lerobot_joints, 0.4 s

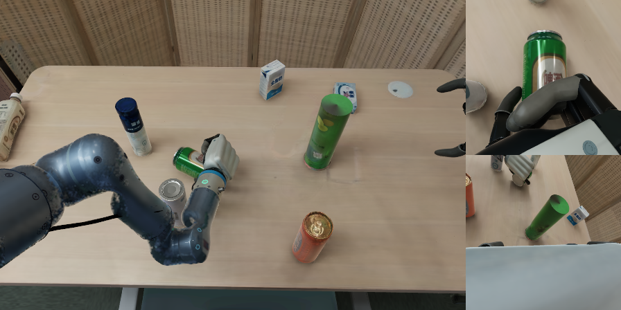R joints 14 -65 8 -91 -82 78 7, 398 -358 272, 37 73 -58, 89 -9 45, 104, tips -23 66 135, -33 160 136, -38 86 86, -49 82 73, -63 83 57. L joints -81 -126 5 -60 7 74 80, 435 83 38, 23 41 -88, 88 -47 1, 65, tips -2 83 130, 10 143 143, 18 81 83, 34 79 73, 50 85 61. Camera 2 0 704, 58 2 -81, 3 -100 0
{"right_j1.pos": 14.2, "right_j2.pos": -64.5, "right_j3.pos": 8.1, "right_j4.pos": -91.2, "right_j5.pos": -82.0, "right_j6.pos": 77.8, "right_j7.pos": 7.4, "right_grip.pos": 100, "right_thumb_x.pos": -22.6, "right_thumb_y.pos": 66.4, "right_thumb_z.pos": 134.6, "right_index_x.pos": -32.7, "right_index_y.pos": 160.3, "right_index_z.pos": 136.0, "right_middle_x.pos": -37.9, "right_middle_y.pos": 86.1, "right_middle_z.pos": 86.4, "right_ring_x.pos": -49.5, "right_ring_y.pos": 82.4, "right_ring_z.pos": 72.7, "right_little_x.pos": -63.5, "right_little_y.pos": 83.0, "right_little_z.pos": 56.5, "left_j1.pos": -80.6, "left_j2.pos": -125.8, "left_j3.pos": 4.5, "left_j4.pos": -59.6, "left_j5.pos": 6.9, "left_j6.pos": 74.0, "left_j7.pos": 80.2, "left_grip.pos": 64, "left_thumb_x.pos": -1.8, "left_thumb_y.pos": 82.8, "left_thumb_z.pos": 130.1, "left_index_x.pos": 9.9, "left_index_y.pos": 142.9, "left_index_z.pos": 142.8, "left_middle_x.pos": 17.6, "left_middle_y.pos": 81.1, "left_middle_z.pos": 83.4, "left_ring_x.pos": 34.3, "left_ring_y.pos": 78.9, "left_ring_z.pos": 72.8, "left_little_x.pos": 50.1, "left_little_y.pos": 85.5, "left_little_z.pos": 61.0}

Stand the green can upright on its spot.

{"right_j1.pos": 14.2, "right_j2.pos": -64.5, "right_j3.pos": 8.1, "right_j4.pos": -91.2, "right_j5.pos": -82.0, "right_j6.pos": 77.8, "right_j7.pos": 7.4, "right_grip.pos": 100, "right_thumb_x.pos": -22.6, "right_thumb_y.pos": 66.4, "right_thumb_z.pos": 134.6, "right_index_x.pos": -32.7, "right_index_y.pos": 160.3, "right_index_z.pos": 136.0, "right_middle_x.pos": -37.9, "right_middle_y.pos": 86.1, "right_middle_z.pos": 86.4, "right_ring_x.pos": -49.5, "right_ring_y.pos": 82.4, "right_ring_z.pos": 72.7, "right_little_x.pos": -63.5, "right_little_y.pos": 83.0, "right_little_z.pos": 56.5, "left_j1.pos": -78.8, "left_j2.pos": -116.9, "left_j3.pos": 4.6, "left_j4.pos": -69.6, "left_j5.pos": 10.4, "left_j6.pos": 71.8, "left_j7.pos": 73.4, "left_grip.pos": 86, "left_thumb_x.pos": -1.3, "left_thumb_y.pos": 75.9, "left_thumb_z.pos": 134.4, "left_index_x.pos": 8.6, "left_index_y.pos": 149.4, "left_index_z.pos": 141.8, "left_middle_x.pos": 17.6, "left_middle_y.pos": 81.1, "left_middle_z.pos": 83.4, "left_ring_x.pos": 34.3, "left_ring_y.pos": 78.9, "left_ring_z.pos": 72.8, "left_little_x.pos": 50.1, "left_little_y.pos": 85.5, "left_little_z.pos": 61.0}
